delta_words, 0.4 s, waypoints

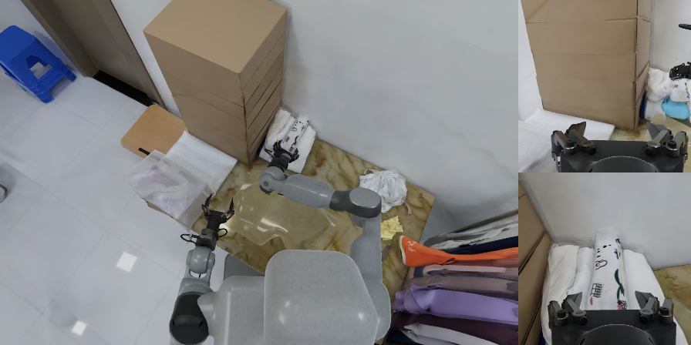R 126 1207 652, 28 54 80, 87 21 -45, 80. L -170 1150 378, 17 27 95, 98 4 -18, 89. Camera 1338, -1 92 39, 100 1 0

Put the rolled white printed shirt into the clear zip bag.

R right 4 down 47 away 30 cw 1 close 1
